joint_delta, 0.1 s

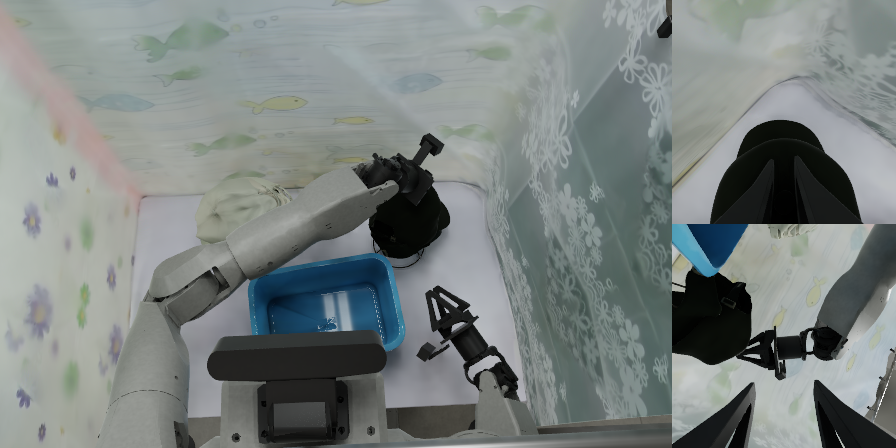R joints 49 -19 -15 127 106 17 -29, 338 -253 292, 86 51 7, -34 46 82, 46. L joints 52 9 -68 -82 77 54 -25, 606 -258 275, 33 -54 -77, -75 -65 13, 16. Camera 70 -33 1408, 36 -2 -93, -4 -100 0

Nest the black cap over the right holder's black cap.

R491516495495507507488501 L521505471505528488490484
